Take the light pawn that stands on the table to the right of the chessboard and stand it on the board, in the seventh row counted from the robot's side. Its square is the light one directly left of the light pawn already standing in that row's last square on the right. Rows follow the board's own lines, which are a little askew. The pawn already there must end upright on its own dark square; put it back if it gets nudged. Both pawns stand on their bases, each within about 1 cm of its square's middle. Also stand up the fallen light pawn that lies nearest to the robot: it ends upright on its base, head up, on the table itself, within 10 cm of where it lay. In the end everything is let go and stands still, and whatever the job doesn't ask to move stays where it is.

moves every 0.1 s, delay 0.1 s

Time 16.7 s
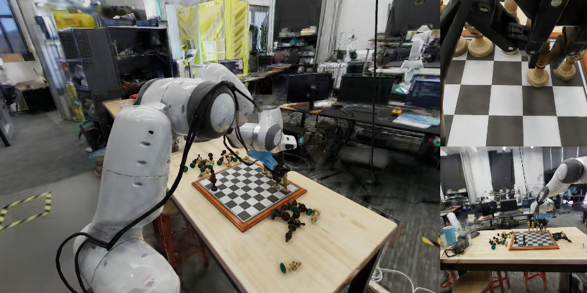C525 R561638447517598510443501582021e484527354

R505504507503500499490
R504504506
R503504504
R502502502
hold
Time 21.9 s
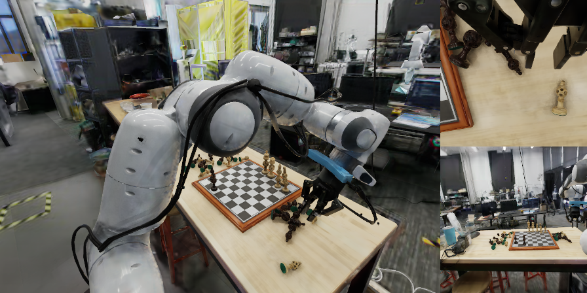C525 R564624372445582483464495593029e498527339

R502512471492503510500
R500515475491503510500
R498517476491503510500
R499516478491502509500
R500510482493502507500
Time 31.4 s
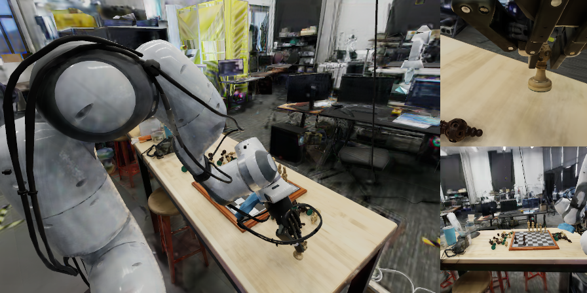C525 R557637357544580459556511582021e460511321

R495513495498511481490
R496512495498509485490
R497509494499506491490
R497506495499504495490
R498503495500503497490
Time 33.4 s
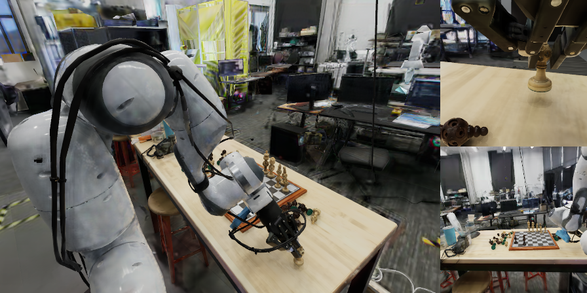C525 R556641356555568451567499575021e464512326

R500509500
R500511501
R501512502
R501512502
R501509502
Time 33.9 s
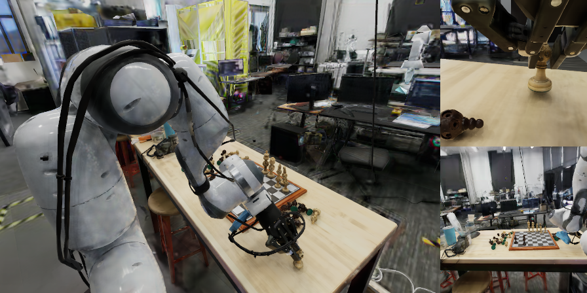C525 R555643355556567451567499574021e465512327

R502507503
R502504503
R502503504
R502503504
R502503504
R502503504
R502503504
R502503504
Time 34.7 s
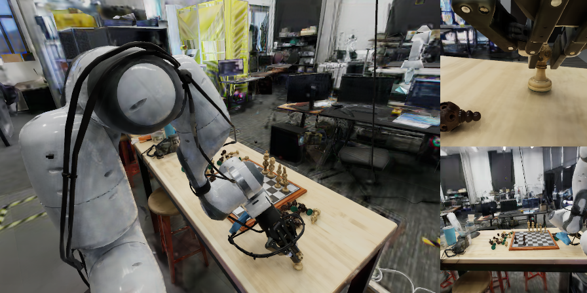C525 R555645355555567451567499574021e466512328

R502502503
R501501502
hold
hold
hold
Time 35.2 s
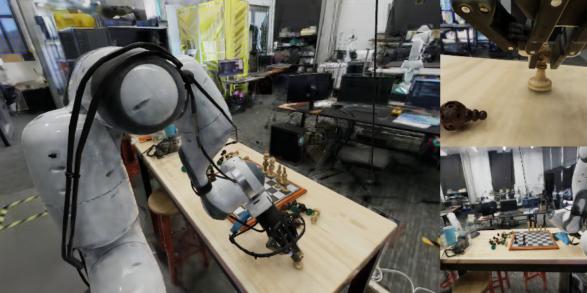C525 R556645356555568451567499574021e467512328

hold
R499501500500500501540
R499501500500500501540
R499501500500500501540
R500499499499500500540
R497487502499500500540
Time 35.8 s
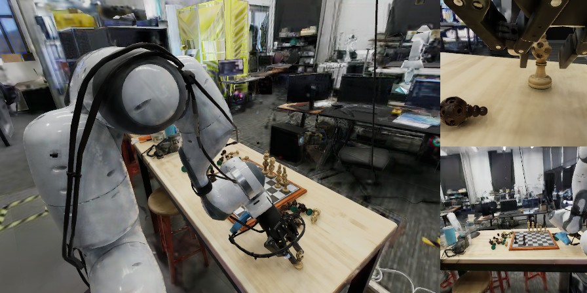C525 R556646356555568452567499575045e467512328

R493475505499500500539
R486458510499500500530
R481442511499500500520
R478435510498500499511
R476434508
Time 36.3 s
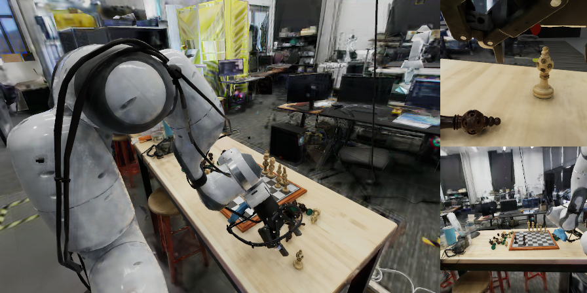C525 R554638361555569453567498575088e462511326

R481452501
R486470495497501500500
R490485491497501501500
R491494489496501502500
R491496489496501502500
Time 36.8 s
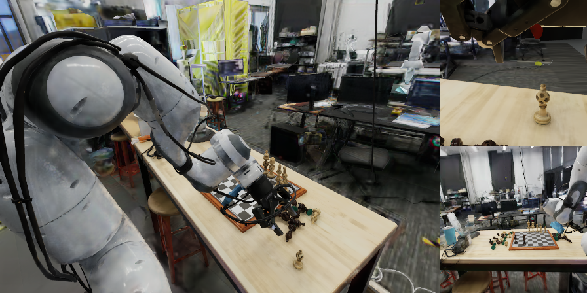C525 R550624365557568454566496575089e452510319

R492496489497501502500
R493496492
R495495494
R497496496
R499497498
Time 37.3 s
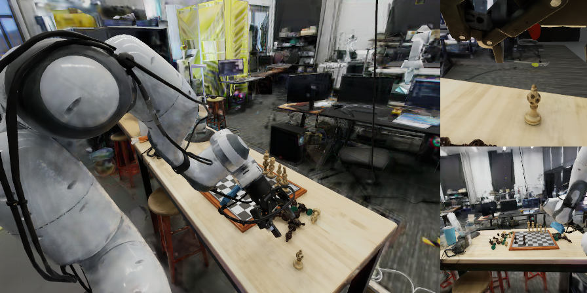C525 R548624363555568452566500575089e451510318

hold
hold
hold
R501502501
R501502501
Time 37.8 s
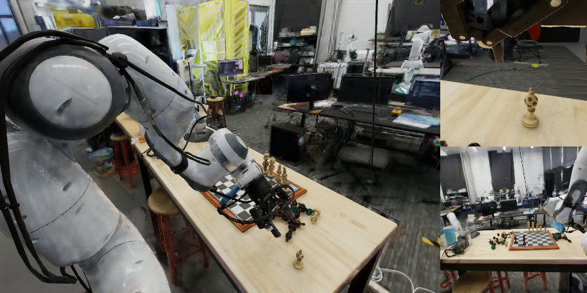C525 R548623362555568452566500575089e450510318

R501502501
R501502502
R501502502
R501502502
R501502502
R501502502
R501502502
R501501502
R501501502
R501500502
R501500502
R501500502
hold
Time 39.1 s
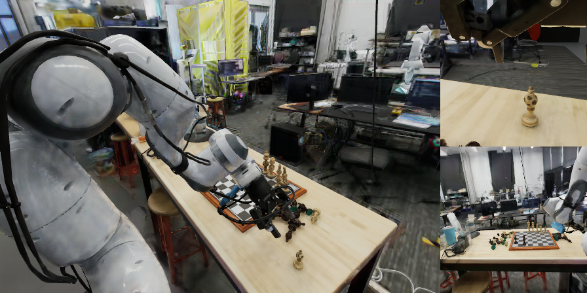C525 R548624362555568452566500575089e450510318

hold
hold
hold
hold
hold
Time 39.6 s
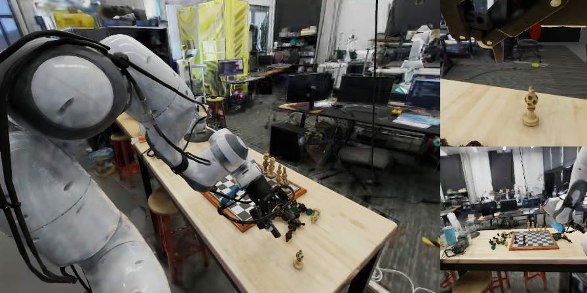C525 R548624362555568452566500575089e450510318

done
